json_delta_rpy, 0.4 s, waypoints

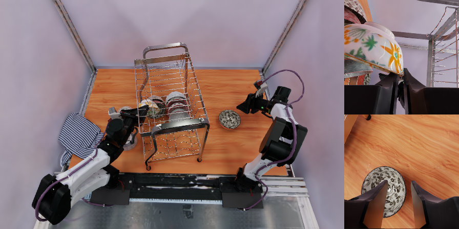R 378 -337 124, 63 62 -46, 55 -78 -29, 35. L 290 143 229, 95 -30 -7, 9 7 99, 8. Camera -178 -5 961, 51 3 -86, 3 -100 -2

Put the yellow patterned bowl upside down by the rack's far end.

{"right": {"position": {"x": 0.1, "y": -0.1, "z": 0.2}, "rotation": {"roll": -0.1, "pitch": -0.2, "yaw": 0.0}, "grip": 0.41}, "left": {"position": {"x": 83.0, "y": 107.6, "z": 14.9}, "rotation": {"roll": 6.3, "pitch": 4.0, "yaw": -13.5}, "grip": 0.00}}
